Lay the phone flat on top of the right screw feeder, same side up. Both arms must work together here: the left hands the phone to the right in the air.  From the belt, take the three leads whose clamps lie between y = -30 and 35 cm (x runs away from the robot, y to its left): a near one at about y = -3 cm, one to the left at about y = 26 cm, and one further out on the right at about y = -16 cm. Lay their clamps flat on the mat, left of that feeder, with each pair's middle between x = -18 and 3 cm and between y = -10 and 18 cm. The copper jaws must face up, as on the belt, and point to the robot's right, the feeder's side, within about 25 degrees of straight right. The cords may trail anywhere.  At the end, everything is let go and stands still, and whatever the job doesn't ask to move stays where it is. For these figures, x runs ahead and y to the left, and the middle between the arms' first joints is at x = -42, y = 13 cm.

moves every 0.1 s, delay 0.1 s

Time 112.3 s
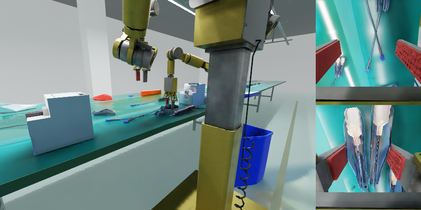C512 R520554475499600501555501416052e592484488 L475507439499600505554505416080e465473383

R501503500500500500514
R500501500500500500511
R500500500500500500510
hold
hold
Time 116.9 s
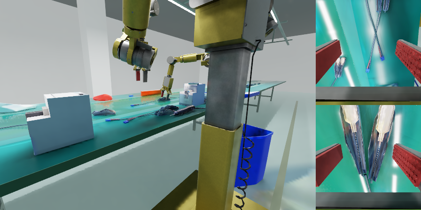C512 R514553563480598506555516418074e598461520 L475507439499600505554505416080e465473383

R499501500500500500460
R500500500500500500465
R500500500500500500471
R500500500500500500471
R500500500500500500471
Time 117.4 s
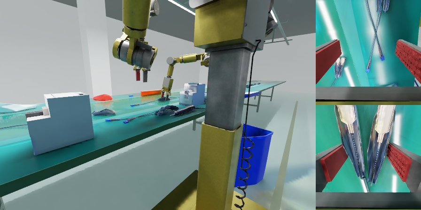C512 R514554563480598506555516418060e597461520 L475507439499600505554505416080e465473383

R500487494
R500473489
R498469474
R498470459
R498471452
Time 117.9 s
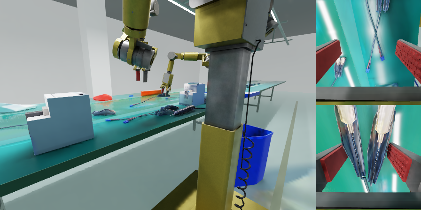C512 R513542555479598506555517418060e600464520 L475507439499600505554505416080e465473383

R498470452
R497473456
R497475461
R498486478
R498497494
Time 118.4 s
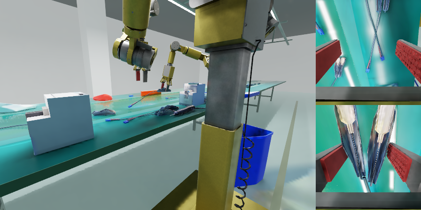C512 R512529533479598506555517418060e600469516 L475507439499600505554505416080e465473383

hold
hold
hold
hold
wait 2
R504506495e503506498
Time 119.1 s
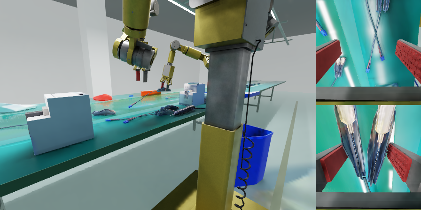C512 R512528532479598506556517419060e601471515 L475507439499600505554505416080e465473383

R513521479501500499490e512521491
R525537459502499498490e522536481
R533544442e530544474
R535540433499499500490e534543470
R531529438497499501490e531535472
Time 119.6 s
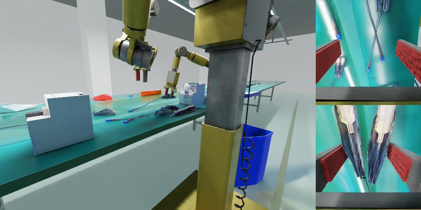C512 R522543513480598508556518419060e609484508 L475507439499600505554505416080e465473383

R521517458e521522481
R509507483e509509492
R502502496
hold
hold
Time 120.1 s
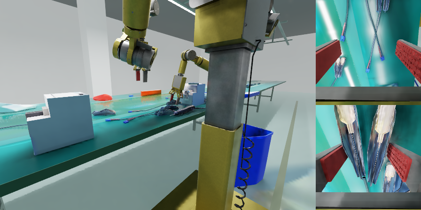C512 R529550499479598505556516419060e617493500 L475507439499600505554505416080e465473383

hold
R500504501
R500509501500501501490
R500509500
R501508500e501506489
R500504500500500500514e500505490
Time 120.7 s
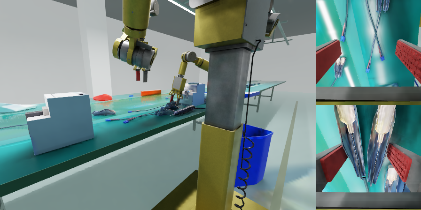C512 R529552500479597506556517419060e618494500 L475507439499600505554505416080e465473383

R500501498499500500511
R500500500500500500510
hold
hold
hold
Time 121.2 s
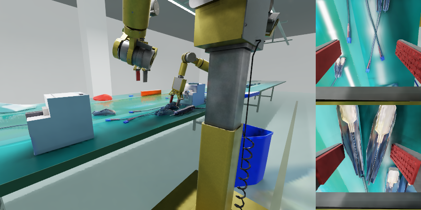C512 R529553499478597506555517418069e618494498 L475507439499600505554505416080e465473383

hold
R500489500
R500478500
R496466503
R495459506
R489457512500500500510
R486459517500500500510e474480510
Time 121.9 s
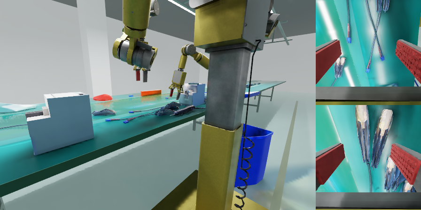C512 R529539501480598506556516419070e612491500 L475507439499600505554505416080e465473383

R487464517500500501513
R488470513500500501508
R493484507500500500505
R498495502
hold
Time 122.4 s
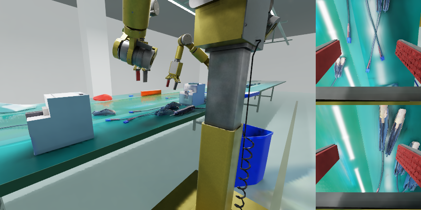C512 R523524508479598506555517418082e603482504 L475507439499600505554505416080e465473383

hold
hold
hold
hold
hold
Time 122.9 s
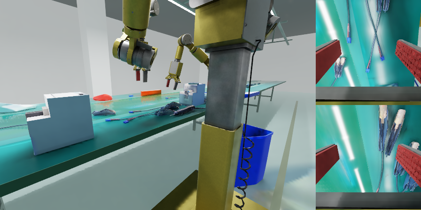C512 R523524508479598506555517418082e603482504 L475507439499600505554505416080e465473383

hold
hold
hold
hold
hold
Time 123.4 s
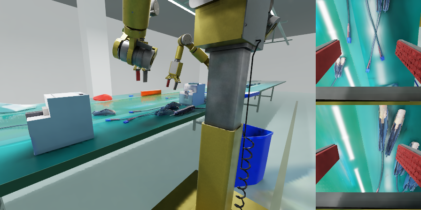C512 R523524508479598506555517418082e603482504 L475507439499600505554505416080e465473383

hold
hold
hold
hold
hold
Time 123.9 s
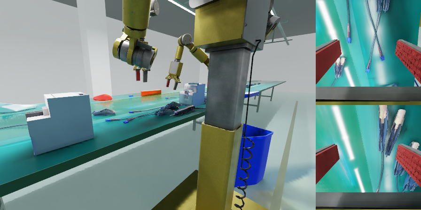C512 R523524508479598506555517418082e603482504 L475507439499600505554505416080e465473383

done
